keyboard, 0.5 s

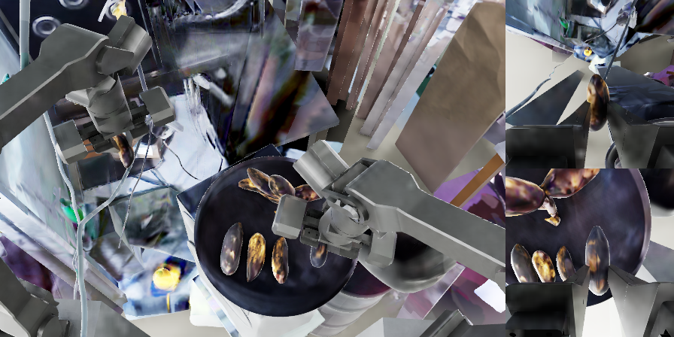R 114 746 246, -15 99 5, 95 16 -26, 19. L -222 690 402, -6 100 3, 88 4 48, 17. Camera 810, 0 89 46, 100 0 0

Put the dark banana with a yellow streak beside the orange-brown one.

R> a21 r17 s15 q10 L> x1
